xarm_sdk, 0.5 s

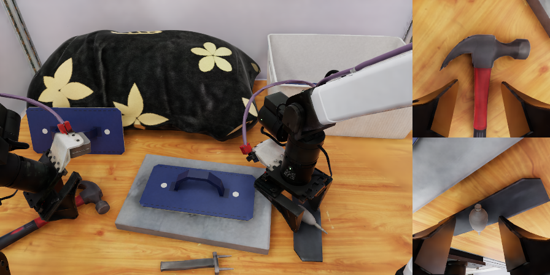R 211 -194 19, 0 1 -100, 71 -70 -1, 65. L 228 288 21, 39 -44 -81, -74 -68 1, 65. Camera -155 -23 549, 75 4 -67, 3 -100 -2
right.set_servo_cartesian([210.6, -194.0, 19.3, -179.5, -0.4, 45.2])
right.set_gripper_position(617)
left.set_servo_cartesian([227.6, 288.0, 21.4, 179.0, -36.1, -47.0])
left.set_gripper_position(618)

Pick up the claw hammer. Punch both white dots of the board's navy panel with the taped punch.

right.set_servo_cartesian([210.8, -194.3, 19.3, -179.5, -0.4, 45.3])
right.set_gripper_position(0)
left.set_servo_cartesian([227.2, 287.3, 22.3, 179.1, -36.1, -47.1])
left.set_gripper_position(0)
